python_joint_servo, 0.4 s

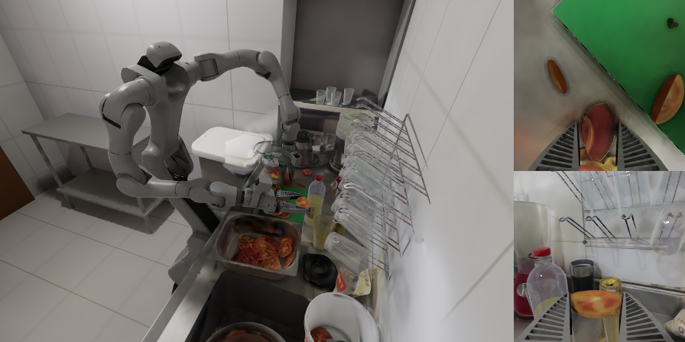R joints -92 -3 -10 -118 -1 -17 15, 567 -37 210, 89 41 -20, 41 -91 -4, 66. L joints -32 50 149 -95 -91 40 -3, 415 353 19, 0 1 -100, -66 -75 -1, 51. Camera 656 -802 878, -28 77 -56, 94 34 0
right.servo_j([-1.604, -0.058, -0.168, -2.055, -0.019, -0.305, 0.254])
right.gripper.move(0.066)
left.servo_j([-0.552, 0.880, 2.592, -1.650, -1.583, 0.703, -0.053])
left.gripper.move(0.051)

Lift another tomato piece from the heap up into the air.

right.servo_j([-1.593, -0.056, -0.143, -2.051, -0.005, -0.316, 0.255])
right.gripper.move(0.061)
left.servo_j([-0.546, 0.880, 2.591, -1.649, -1.586, 0.700, -0.048])
left.gripper.move(0.052)
